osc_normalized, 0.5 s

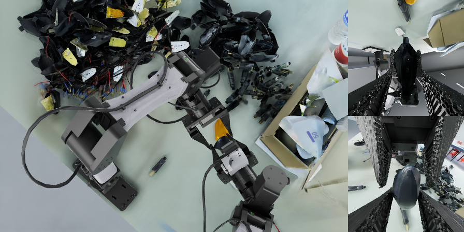R 273 12 127, 34 87 -35, 94 -29 21, 49. L 269 23 166, -15 -84 -52, 94 -29 20, 60. Camera 77 6 1052, 18 15 -97, 65 -76 0

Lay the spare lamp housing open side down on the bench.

[-0.014, -0.034, 0.021, -0.006, 0.010, -0.008, 0.12, 0.039, 0.146, -0.067, 0.055, -0.052, -0.034, -0.27]
